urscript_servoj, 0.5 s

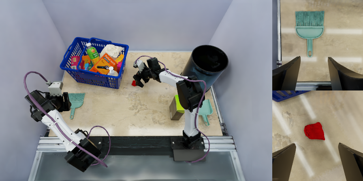R joints 27 117 80 -9 -25 -25, 428 -23 74, 36 66 -66, 88 -48 -1, 87. L joints 48 49 49 -55 31 37, 187 406 192, 71 1 -71, 1 -100 0, 55. Camera -163 9 978, 48 -1 -88, 0 -100 1
servoj([0.4662, 2.0485, 1.3893, -0.1533, -0.4347, -0.4282]) # right
rq_move(3) # right
servoj([0.8297, 0.8571, 0.8616, -0.9661, 0.5461, 0.6405]) # left
rq_move(97) # left

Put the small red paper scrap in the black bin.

servoj([0.4928, 2.0776, 1.3635, -0.0856, -0.3933, -0.4015]) # right
rq_move(0) # right
